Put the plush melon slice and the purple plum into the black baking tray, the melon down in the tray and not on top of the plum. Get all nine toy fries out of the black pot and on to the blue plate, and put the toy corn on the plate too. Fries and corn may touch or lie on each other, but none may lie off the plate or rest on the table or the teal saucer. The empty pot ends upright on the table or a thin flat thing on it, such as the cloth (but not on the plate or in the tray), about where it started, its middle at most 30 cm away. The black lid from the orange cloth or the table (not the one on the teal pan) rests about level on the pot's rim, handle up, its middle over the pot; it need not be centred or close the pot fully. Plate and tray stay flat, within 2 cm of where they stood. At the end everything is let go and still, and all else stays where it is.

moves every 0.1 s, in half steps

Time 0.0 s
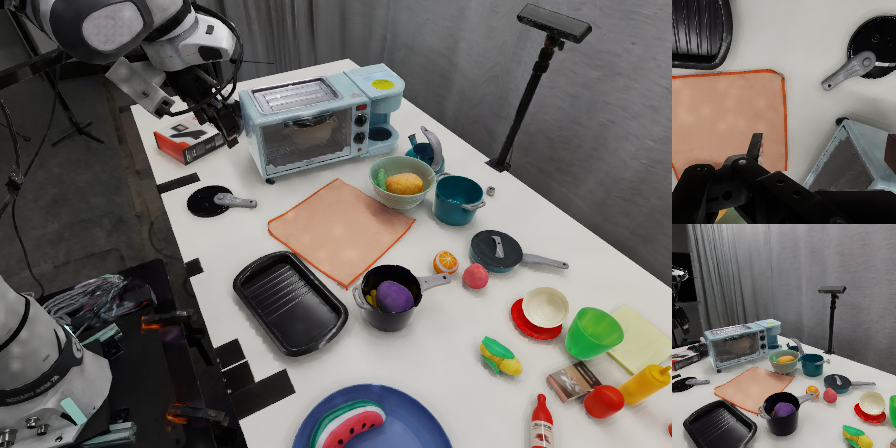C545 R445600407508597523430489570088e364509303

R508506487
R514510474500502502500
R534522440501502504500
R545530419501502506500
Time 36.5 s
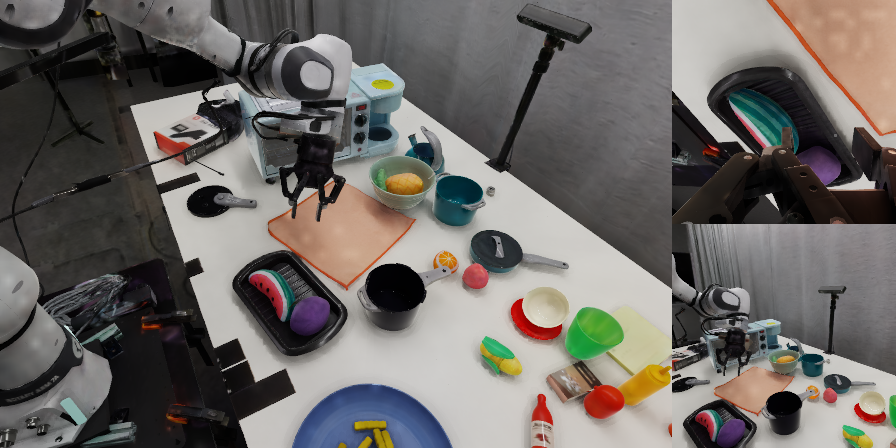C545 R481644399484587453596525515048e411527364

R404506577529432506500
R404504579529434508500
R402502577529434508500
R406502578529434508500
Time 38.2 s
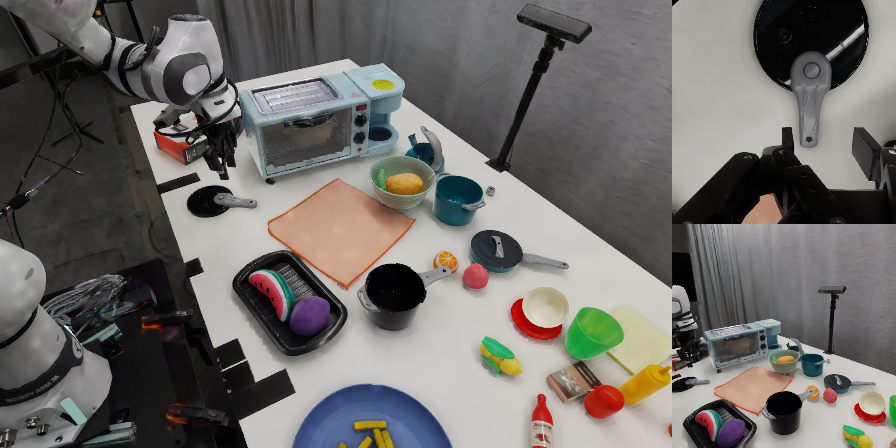C545 R433646440499600500515500599048e394513350

hold
hold
hold
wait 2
R508516501
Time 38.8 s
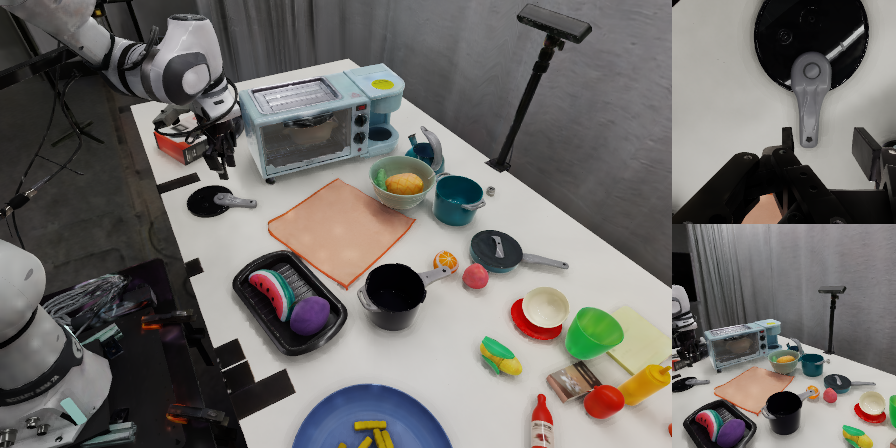C545 R433645440499600500515500599048e395514350

R514532500500498498500
R520566501
R520588501
R514592502
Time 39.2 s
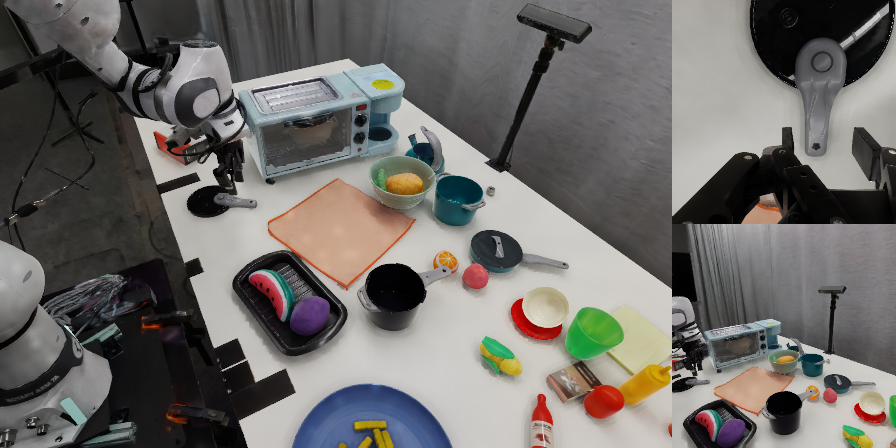C545 R437659439501600499514500599048e397518358

R509584505
R501554506
R501534504
R501510504
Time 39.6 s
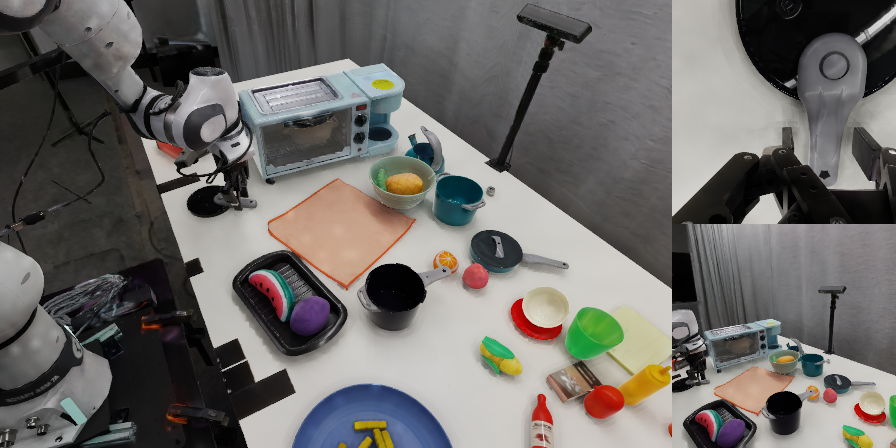C545 R437670440501600500514500599048e400523365

R501502504
hold
hold
hold
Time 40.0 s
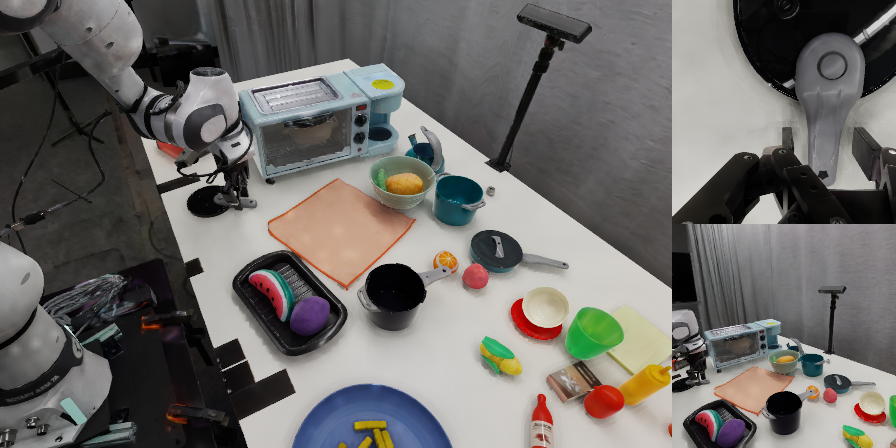C545 R437670440500600500514500599048e400523365

R500502500500498500460
R500502500500498500460
R500500500500500500460
R500500500500500500465
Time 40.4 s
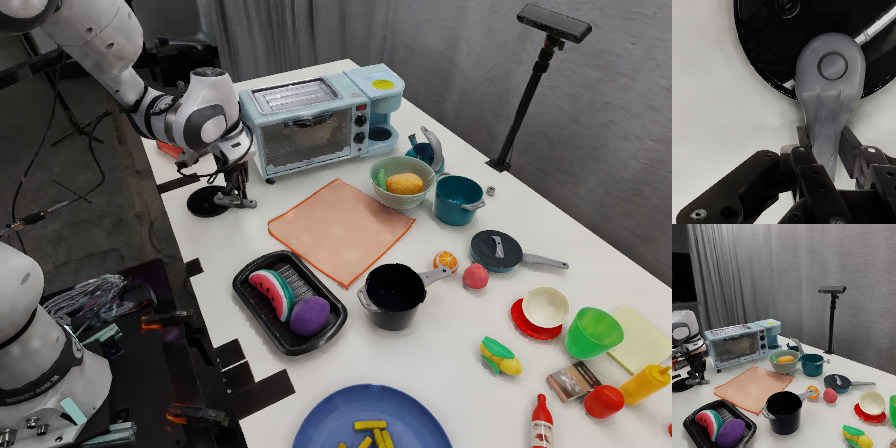C545 R437670440500600500514500599027e400523365

R500500500500500500473
R500500500500500500474
R500500500500500500474
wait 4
R502484500
R506468497
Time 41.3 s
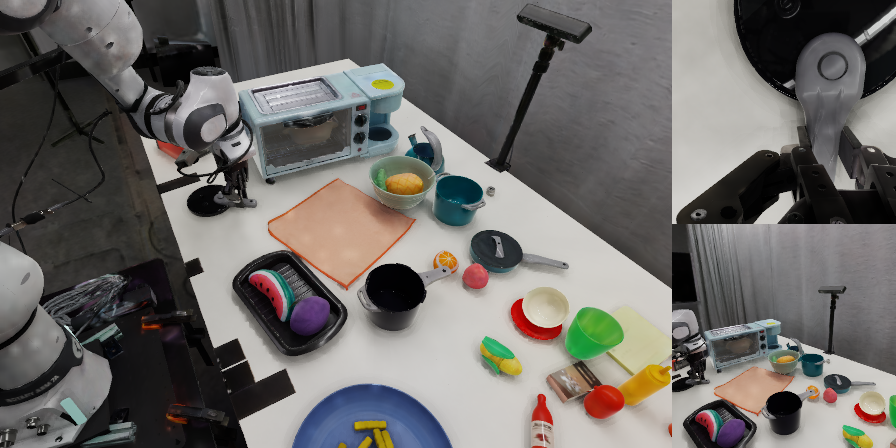C545 R437669440500600500514500599027e400522364

R534442473
R561430451
R588440428
R594456423
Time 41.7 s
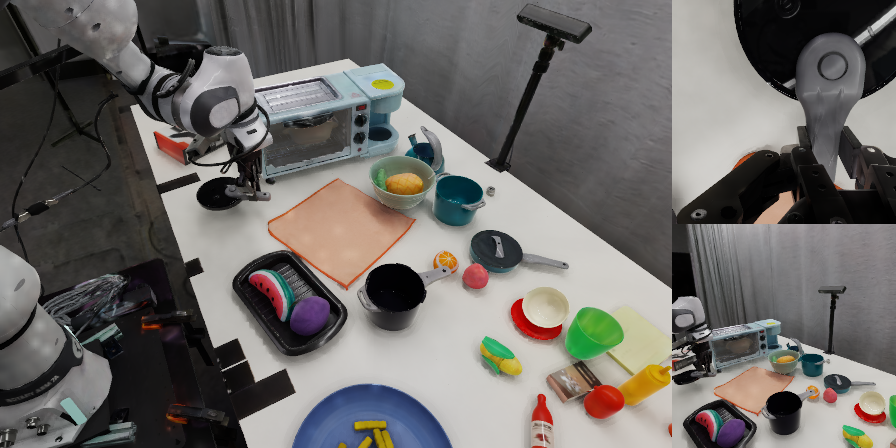C545 R451656430500600500514500599027e401517354

R598472423
R600474423
R600474423
R600476425
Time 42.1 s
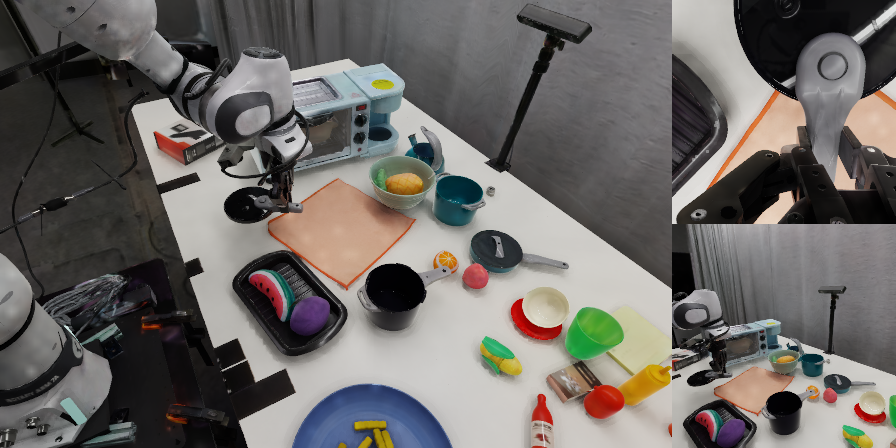C545 R473651413501600500514500599027e405515347

R600478425
R600478427
R600480427
R602482426
